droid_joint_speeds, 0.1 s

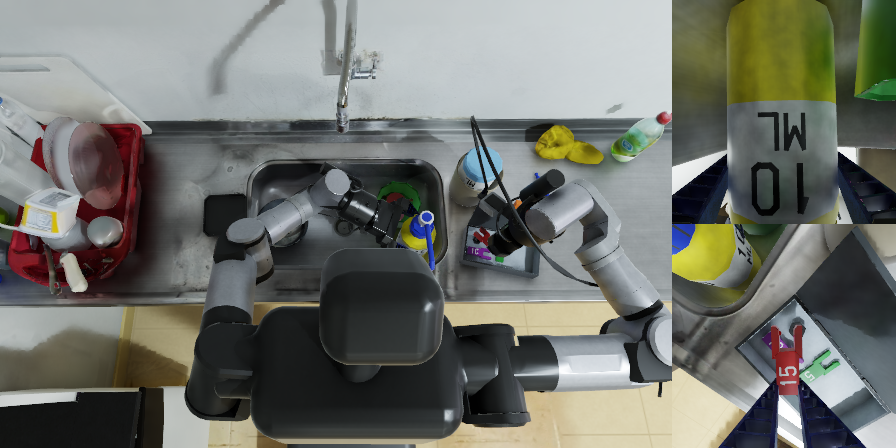R joints -9 -86 -8 -121 -93 91 -94, 282 -354 202, 9 15 -98, 61 -79 -6, 19. L joints -68 17 -66 -50 136 58 7, 331 -189 113, -30 -84 -45, 94 -34 0, 88. Camera -18 29 1218, 33 0 -94, -1 -100 0

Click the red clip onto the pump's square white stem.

[-0.87, 0.16, 0.67, 0.23, -0.12, 0.11, -0.93, 1.00, 0.00, 0.00, 0.00, 0.00, 0.00, 0.00, 0.00, 0.54]
